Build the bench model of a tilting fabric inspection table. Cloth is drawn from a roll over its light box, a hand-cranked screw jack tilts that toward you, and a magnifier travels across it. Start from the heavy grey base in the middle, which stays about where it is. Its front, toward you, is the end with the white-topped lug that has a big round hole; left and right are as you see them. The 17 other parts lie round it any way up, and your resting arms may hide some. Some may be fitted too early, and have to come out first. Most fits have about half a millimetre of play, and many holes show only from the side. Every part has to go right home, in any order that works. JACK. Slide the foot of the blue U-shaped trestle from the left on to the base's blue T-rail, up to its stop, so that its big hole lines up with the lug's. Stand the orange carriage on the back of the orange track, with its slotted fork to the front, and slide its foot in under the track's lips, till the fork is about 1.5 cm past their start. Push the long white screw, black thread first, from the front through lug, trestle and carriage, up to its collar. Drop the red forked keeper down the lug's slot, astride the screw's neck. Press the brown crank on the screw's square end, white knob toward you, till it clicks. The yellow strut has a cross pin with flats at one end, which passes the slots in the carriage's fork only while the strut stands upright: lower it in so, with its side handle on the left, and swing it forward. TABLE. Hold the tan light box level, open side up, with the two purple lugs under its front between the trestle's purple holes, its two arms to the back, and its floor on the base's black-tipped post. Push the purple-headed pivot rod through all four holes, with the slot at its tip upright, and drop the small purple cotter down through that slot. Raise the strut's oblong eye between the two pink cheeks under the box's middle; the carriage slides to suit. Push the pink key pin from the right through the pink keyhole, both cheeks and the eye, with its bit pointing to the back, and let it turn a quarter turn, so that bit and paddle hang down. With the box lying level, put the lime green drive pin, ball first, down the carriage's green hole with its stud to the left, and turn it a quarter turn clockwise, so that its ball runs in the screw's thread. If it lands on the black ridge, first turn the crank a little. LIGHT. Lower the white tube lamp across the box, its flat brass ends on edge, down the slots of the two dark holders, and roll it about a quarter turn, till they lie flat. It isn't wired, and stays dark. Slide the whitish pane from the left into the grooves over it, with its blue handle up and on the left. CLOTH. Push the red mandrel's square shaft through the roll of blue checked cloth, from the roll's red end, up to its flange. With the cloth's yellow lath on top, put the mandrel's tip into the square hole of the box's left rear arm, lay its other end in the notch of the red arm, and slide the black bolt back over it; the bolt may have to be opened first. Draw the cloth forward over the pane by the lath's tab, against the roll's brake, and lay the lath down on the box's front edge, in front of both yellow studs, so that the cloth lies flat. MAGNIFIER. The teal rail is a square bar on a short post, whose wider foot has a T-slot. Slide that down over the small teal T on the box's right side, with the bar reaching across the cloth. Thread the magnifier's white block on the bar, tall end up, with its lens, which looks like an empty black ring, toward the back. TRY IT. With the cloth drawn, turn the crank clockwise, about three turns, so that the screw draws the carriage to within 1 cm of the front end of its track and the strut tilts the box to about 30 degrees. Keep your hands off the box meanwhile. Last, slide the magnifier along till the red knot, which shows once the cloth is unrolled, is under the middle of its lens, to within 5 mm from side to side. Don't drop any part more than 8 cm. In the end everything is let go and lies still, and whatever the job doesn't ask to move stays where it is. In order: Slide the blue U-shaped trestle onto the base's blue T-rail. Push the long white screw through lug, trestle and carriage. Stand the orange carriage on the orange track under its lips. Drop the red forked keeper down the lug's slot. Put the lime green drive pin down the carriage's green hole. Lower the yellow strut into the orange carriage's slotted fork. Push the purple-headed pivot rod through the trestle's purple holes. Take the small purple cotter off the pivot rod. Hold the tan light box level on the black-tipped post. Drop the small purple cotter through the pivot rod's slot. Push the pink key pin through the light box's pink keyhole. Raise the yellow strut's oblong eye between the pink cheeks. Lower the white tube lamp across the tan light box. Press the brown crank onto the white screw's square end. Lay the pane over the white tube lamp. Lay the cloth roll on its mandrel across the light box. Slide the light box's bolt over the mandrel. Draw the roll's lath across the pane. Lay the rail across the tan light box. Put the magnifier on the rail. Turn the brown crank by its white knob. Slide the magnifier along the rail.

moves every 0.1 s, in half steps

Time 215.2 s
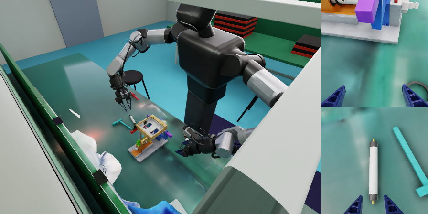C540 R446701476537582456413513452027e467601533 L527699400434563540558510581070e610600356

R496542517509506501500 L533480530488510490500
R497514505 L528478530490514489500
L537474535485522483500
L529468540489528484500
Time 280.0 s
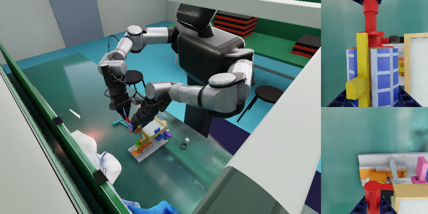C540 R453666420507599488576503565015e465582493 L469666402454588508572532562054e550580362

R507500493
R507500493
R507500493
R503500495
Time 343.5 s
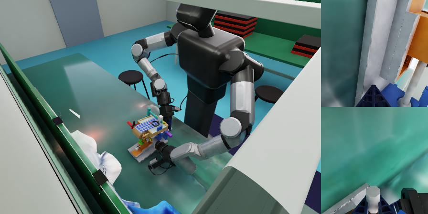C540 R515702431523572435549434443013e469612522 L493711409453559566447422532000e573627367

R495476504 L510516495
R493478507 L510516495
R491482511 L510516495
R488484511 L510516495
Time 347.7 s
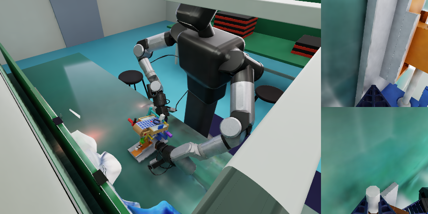C540 R509711438523572435549434444013e472616530 L493711409453559566447422532000e573627367

R515506484 L510516495
R515500484 L510516495
R515498484 L510516495
R515494484 L510516495
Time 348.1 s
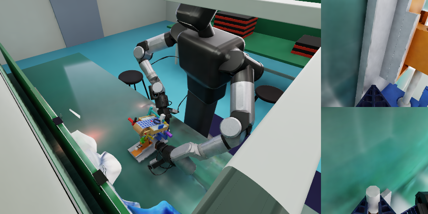C540 R512711434523572435549433444013e472618526 L493711409453559566447422532000e573627367

R512490484 L510516495
R514484485 L510516495
R514480485 L512516496
R510478488 L512516496
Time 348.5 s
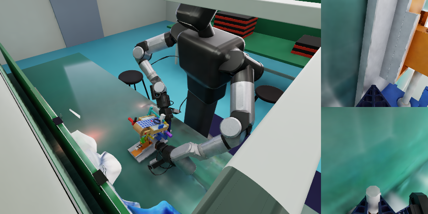C540 R514708431523572435549434443013e471617523 L493711409453559566447422532000e573627367

R508476491 L512516496
R506474494 L512516496
R502472497 L512516496
R499472502 L512516496
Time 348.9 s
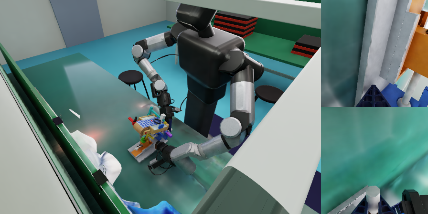C540 R515703431523572435549434443013e469614522 L493711409453559566447422532000e573627367

R497474505 L512516496
R493476507 L512516496
R491478511 L512514496
R489482514 L512516496
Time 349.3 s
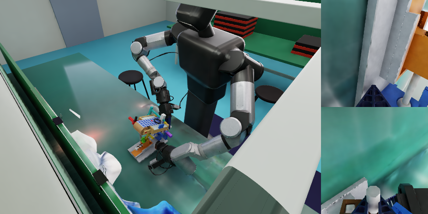C540 R514699432523572435549433444013e468610524 L493711409453559566446422532000e573627367

R486486515 L512516496
R485490516 L512516496
R484492518 L512516496
R483498520 L512516496
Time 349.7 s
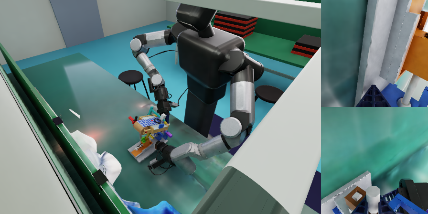C540 R511697436523572435549433444013e467606528 L493711409453559566446422532000e573627367

R483502520 L512516496
R484508518 L512516496
R484512518 L512516496
R484516518 L512516496
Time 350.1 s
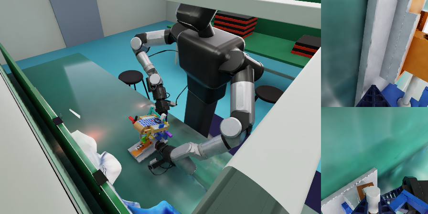C540 R508698439524572434550433445013e468606531 L493711409453559566446422532000e573627367

R484520518 L512516496
R486524515 L512516496
R486530515 L512516496
R490534512 L512516496
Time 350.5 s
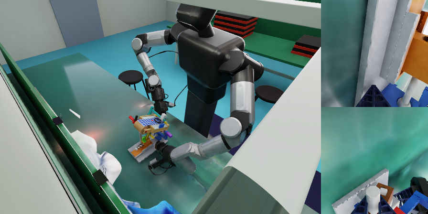C540 R506703441523572435550433444014e469608534 L493711409453559566446422532000e573627367

R498526503 L512516496
R501524498 L512516496
R502524497 L512516496
R507522493 L512516496
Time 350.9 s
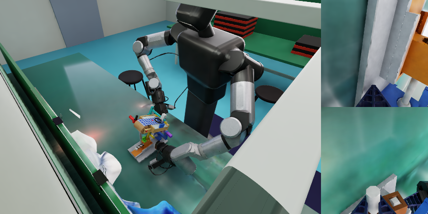C540 R506708440523572435549434444013e471612533 L493711409453559566446422532000e573627367

R508520491 L512516496
R510516488 L512516496
R514514485 L512516496
R514510485 L512516496
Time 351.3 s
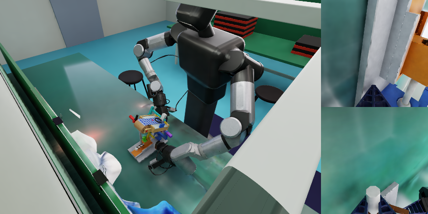C540 R509711438523572435549434444013e472616530 L493711409453559566446422532000e573627367

R510506488 L512516496
R509502489 L512516496
R506502494 L512516496
R505500496 L512516496
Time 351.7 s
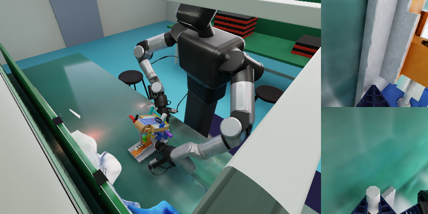C540 R510712436523572435549433444013e472617528 L493711409453559566446422532000e573627367

R506498494 L512516496
R507498493 L512516496
R507498493 L512516496
R506498494 L512516496
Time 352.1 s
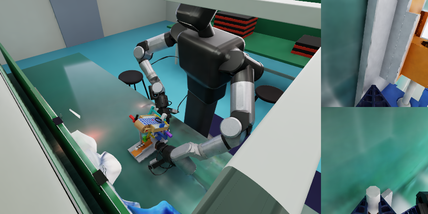C540 R512711434523572435549433444013e472618527 L493711409453559566446422532000e573627367

R504498498 L512516496
L512516496
L512516496
L512516496
L512516496
L512516496
L512516496
L512516496
L512516496
L512516496
L512516496
L512516496
L512516496
R500500500500500500517 L512516496
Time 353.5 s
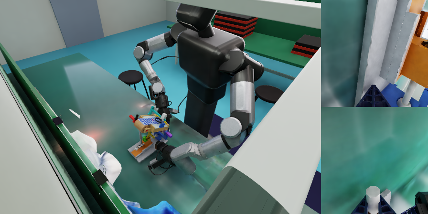C540 R512711434523572435549434444015e472618526 L493711409453559566446422532000e573627367

R500500500500500500517 L512516496
R500502500502500501513 L512516496
L512516496
L512516496
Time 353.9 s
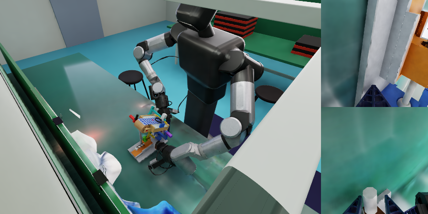C540 R512711434523573435550434444029e471617526 L493711409453559566446422532000e574627367

L512516496
L512516496
L512516496
L512516496
L512516496
L512516496
L512516496
L512516496
L512516496
L512516496
L512516496
L512516496
L512516496
L512516496
L512516496
R493478519 L513502494
R485456538 L513490494
R482448548 L526474478
R487446546 L535462468
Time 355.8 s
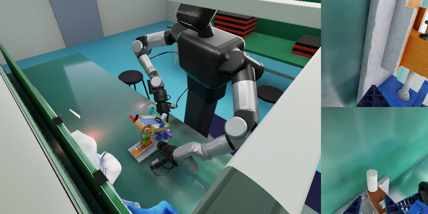C540 R509704440523573435550434443029e470610532 L496709407454561565445423533000e576624364

R493468526 L529468469
R498490506 L516476486
L509482494
L507486493
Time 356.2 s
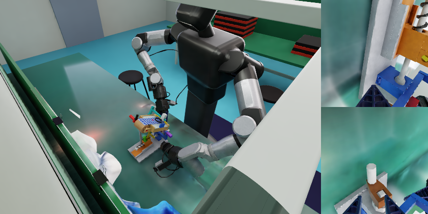C540 R508700444523573435550434443029e469606535 L501704401454561565445423533000e581619360

L506488494
L506490494
L507492497
L505492496
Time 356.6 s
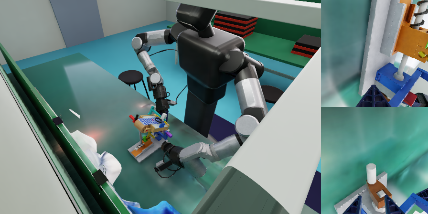C540 R508700444523573435550434443029e469606535 L502702400454561565445423533000e583618359

L505492496
L505492496
L503494499
hold
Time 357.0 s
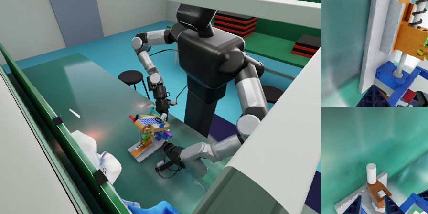C540 R508700444523573435550434443029e469606535 L503701399454561565445423533000e584617359

hold
hold
L502486485498494503540
L507476467495486504540
L512458448490476505528
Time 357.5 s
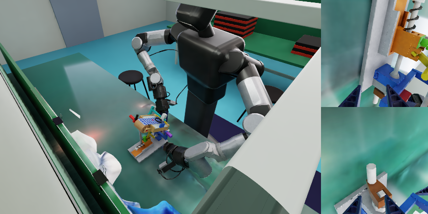C540 R508700444523573435550434443029e469606535 L504697394448562559444423531036e589612357

L516444441484470506508
L521444459487468506500
L523450482490468505500
L524460496491468504500
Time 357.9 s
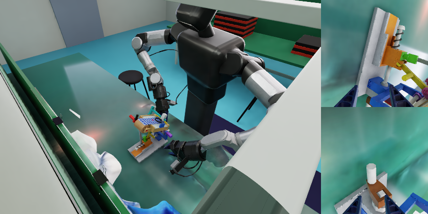C540 R508700444523573435550434443029e469606535 L507686384433564537440424525040e602598354

L521466504492468505500
L522472514486472503500
L519474515481474500500
L503468514475488494500
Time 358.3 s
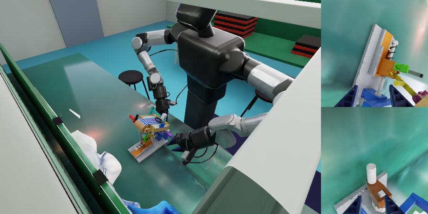C540 R508700444523573435550434443029e469606535 L511681385427567514436426521040e603585353

L495470511472500485500
L485466509471508482500
L483466513474514481500
L480464516475518479500e458476499
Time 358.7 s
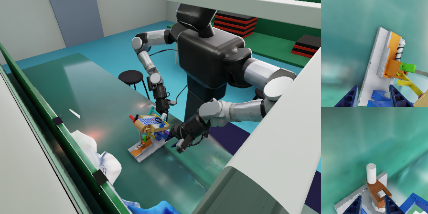C540 R508700444523573435550434443029e469606535 L509675386439579503428443539040e591575351

L481464519477518481500e457484501
L479458529480520480500
L480456535482520477500
L484454544484520476500
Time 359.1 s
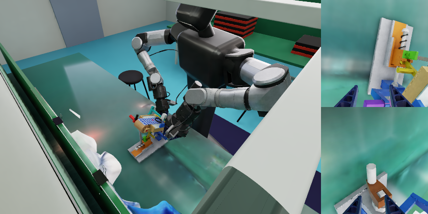C540 R508700444523573435550434443029e469606535 L507668393455589499425463555040e579570353

L485452550486520474500e420478518
L485448564488520474500e415480526
L487444577493518474500
L488452571495518478500
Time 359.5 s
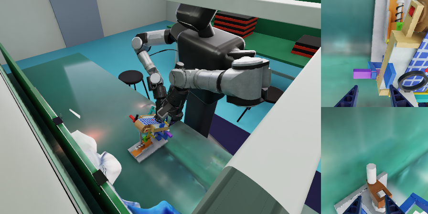C540 R508700444523573435550434443029e469606535 L507658407475597498428483568040e561565359

L489464555496514483500
L494474543499510487500
L494478536499508490500
L495486518499504494500
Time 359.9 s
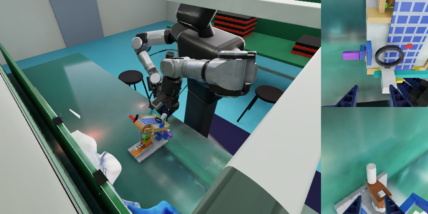C540 R508700444523573435550434443029e469606535 L506653416484599499432490573040e551562365

L495496516499504494500
L499502521500504493500
L496500521499504494500
L498500515499504494500
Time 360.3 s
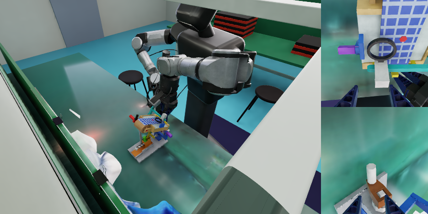C540 R508700444523573435550434443029e469606535 L506654420489599499434493574040e547562368

L497500512e484512506
L498500511499502497500e487512506
L500502512500502496500
L498502511500502496500
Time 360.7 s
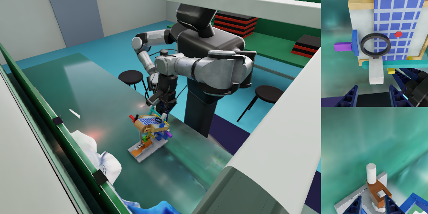C540 R508700444523573435550434443029e469606535 L506654422491600499435495575040e545564370

L498502511499504497500
L500502507
hold
hold
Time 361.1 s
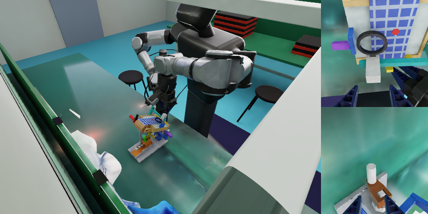C540 R508700444523573435550434443029e469606535 L506654424492600499436496576040e543564371

hold
L500512500498498499500
L500524500
L501528498500498500500
L501518498
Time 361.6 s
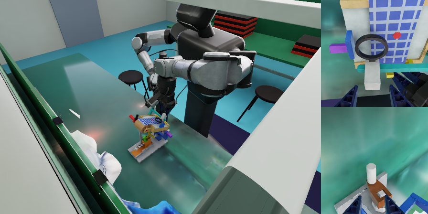C540 R508700444523573435550434443029e469606535 L505658423492600498435496576040e542566371

L503514499
L502516501
L503516499
L503514499
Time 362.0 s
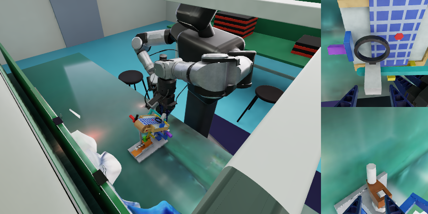C540 R508700444523573435550434443029e469606535 L505660424492600498435496576040e542567371

L500514500
L500514500
L501512498
L501508498500498500461
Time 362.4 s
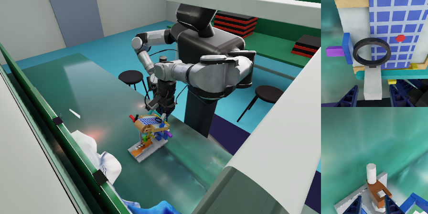C540 R508700444523573435550434443029e469606535 L505662423492600498435496575032e541568371

L502504501500498500461
L502504501500500500476
L503504499501502498482
L503502499501500498482
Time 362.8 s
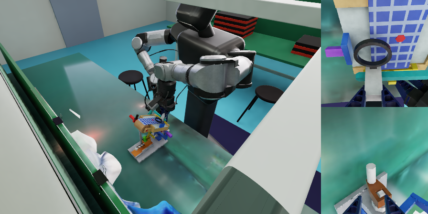C540 R508700444523573435550434443029e469606535 L505663424492600499435496576019e541569371

L501502498500498500482
hold
hold
hold
hold
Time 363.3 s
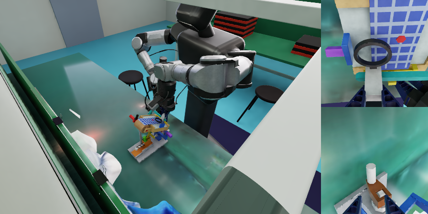C540 R508700444523573435550434443029e469606535 L505663423492600499434495575019e541569371

L496500507
L489500514
L485498519
L484498521
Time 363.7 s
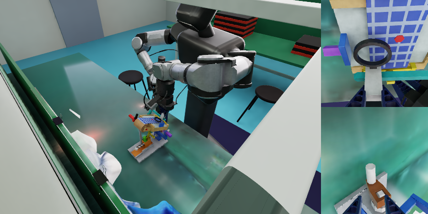C540 R508700444523573435550434443029e469606535 L504663425492600498434497575019e539569373

L482498521
L484498518
L487498517
L490498512
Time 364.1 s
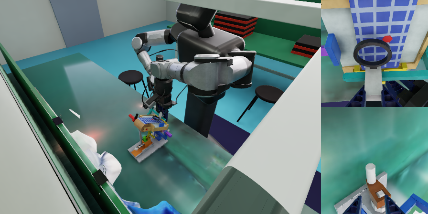C540 R508700444523573435550434443029e469606535 L502663428492600498434497575019e537569375

L491498511
L490498512
L488498516
L489498514
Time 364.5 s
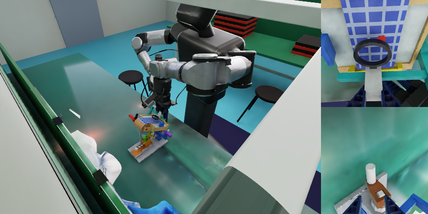C540 R508700444523573435550434443029e469606535 L500663429492600498434496575019e536569376

L491498511
L494498506
L496498507
L497498505
L497498505
L497498505
L497498505
L497498505
L497498505
L497498505
L497498505
L497498505
L497498505
L498500503
L499500502
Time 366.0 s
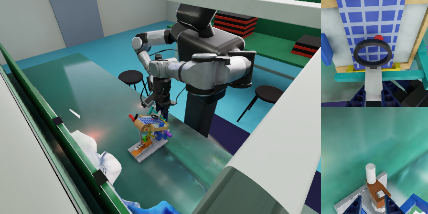C540 R508700444523573435550434443029e469606535 L500662430492600498434496575019e535569377

hold
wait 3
L497500505
L492500509
L491500511
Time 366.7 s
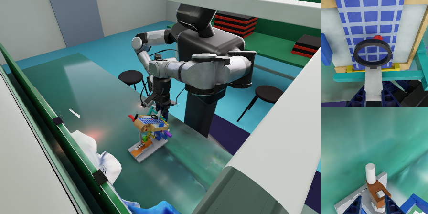C540 R508700444523573435550434443029e469606535 L500663430492600498434496575019e535570377

L492498509
L496498507
L497498505
L497500505
L497500505
L497498505
L497498505
L497500505
L497500505
L497498505
L497498505
L497500505
L497500505
L498500503
L499500502
hold
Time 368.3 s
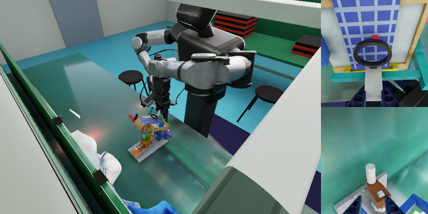C540 R508700444523573435550434443029e469606535 L499662430492600498434496575019e535570377

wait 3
L497500505
L493500507
L493500507
L496500507
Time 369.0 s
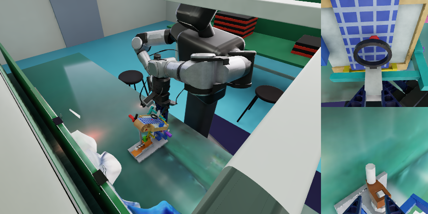C540 R508700444523573435550434443029e469606535 L499663430492600498434496575019e534570378

L496500507
L496500507
L497500505
L497500505
L497500505
L497500505
L497500505
L497500505
L497500505
L497500505
L497500505
L498500503
L499500502
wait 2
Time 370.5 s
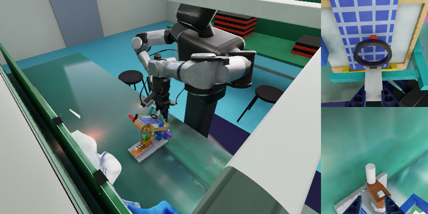C540 R508700444523573435550434443029e469606535 L499662431492600498434496575019e535570378

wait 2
L499500502500500500518
L499500502500500500518
L500500500500500500514
hold
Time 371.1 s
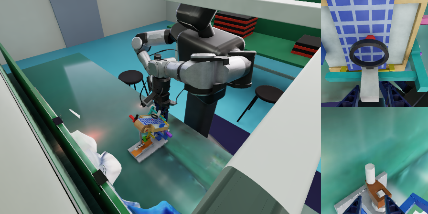C540 R508700444523573435550434443029e469606535 L499663431492600499434496575036e535569378

hold
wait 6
L502470501
L503440502
L500424504
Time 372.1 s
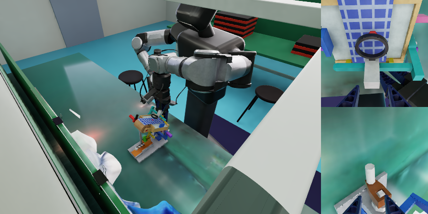C540 R508700444523573435550434443029e469606535 L500655431493600498434496575036e536566377

L502426504
L501456503
L499486502e498504499
Le497510498
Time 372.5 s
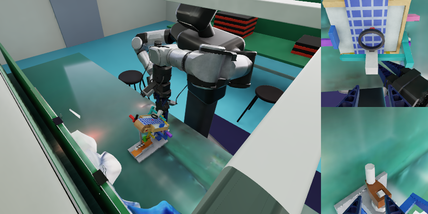C540 R508700444523573435550434443029e469606535 L500647431492600498434496575036e538563377

L502502504
hold
hold
hold
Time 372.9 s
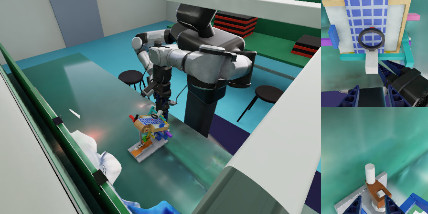C540 R508700444523573435550434443029e469606535 L500648431492600498434496575036e538563377

hold
hold
hold
hold
